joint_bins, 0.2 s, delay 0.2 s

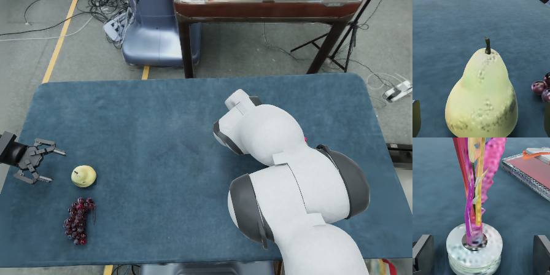R joints 18 58 -12 -86 -26 87 107, 490 -323 20, -63 -67 -41, -73 68 2, 70. L joints 35 55 11 -79 -39 69 114, 450 483 87, -21 -91 -37, -98 22 2, 85. Camera 226 -27 851, 40 1 -91, 2 -100 -1

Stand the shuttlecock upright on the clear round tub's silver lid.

128 129 128 130 128 126 128 80 128 128 128 128 128 128 128 255
